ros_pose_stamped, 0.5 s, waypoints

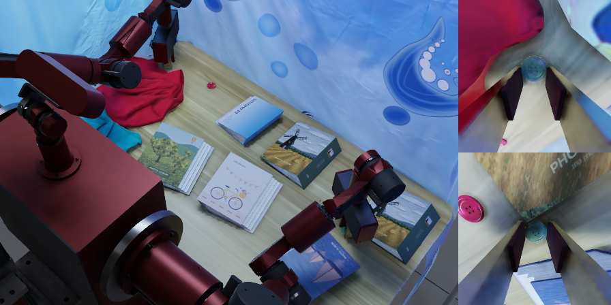R 505 -327 14, 2 0 -100, -56 -83 -1, 26. L 644 436 12, 0 -1 -100, 85 53 0, 26. Camera -256 -593 1300, 46 40 -79, 65 -76 0
right_pose: {position: {x: 0.5052, y: -0.3272, z: 0.0142}, orientation: {x: -0.955, y: 0.296, z: -0.008, w: 0.003}}
right_gripper: {position: 0.0261}
left_pose: {position: {x: 0.6442, y: 0.4358, z: 0.0121}, orientation: {x: 0.485, y: 0.874, z: -0.002, w: 0.003}}
left_gripper: {position: 0.0262}

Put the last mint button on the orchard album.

right_pose: {position: {x: 0.5053, y: -0.3273, z: 0.0141}, orientation: {x: -0.955, y: 0.296, z: -0.008, w: 0.003}}
right_gripper: {position: 0.0193}
left_pose: {position: {x: 0.6444, y: 0.4354, z: 0.0283}, orientation: {x: 0.485, y: 0.874, z: -0.002, w: 0.004}}
left_gripper: {position: 0.0201}
